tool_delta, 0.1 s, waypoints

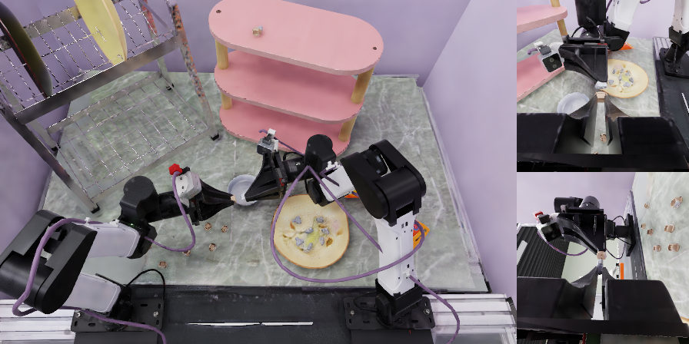R -9 800 418, -97 0 -26, -1 100 1, 8. L -59 794 401, 97 0 26, 26 -1 -97, 13. Camera 947, 1 86 51, 100 -1 0

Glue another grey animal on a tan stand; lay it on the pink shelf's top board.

R500500500500500501493 L500500500501500500494
